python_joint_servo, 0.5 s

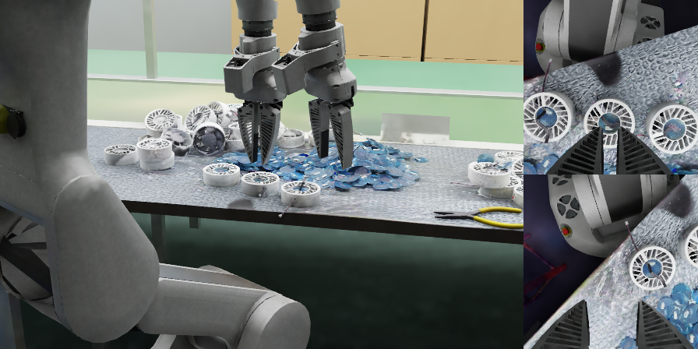R joints 32 -22 -133 -97 8 6 55, 528 -73 107, 17 -5 -99, 29 96 0, 59. L joints -26 23 134 -86 -7 -23 -54, 508 93 73, 2 0 -100, -23 97 0, 17. Camera -469 -793 515, 70 63 -34, 67 -74 0
right.servo_j([0.557, -0.378, -2.329, -1.696, 0.144, 0.112, 0.954])
right.gripper.move(0.059)
left.servo_j([-0.451, 0.398, 2.330, -1.507, -0.128, -0.398, -0.945])
left.gripper.move(0.017)

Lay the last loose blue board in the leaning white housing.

right.gripper.move(0.060)
left.servo_j([-0.605, 0.494, 2.318, -1.906, -0.070, -0.067, -0.967])
left.gripper.move(0.060)
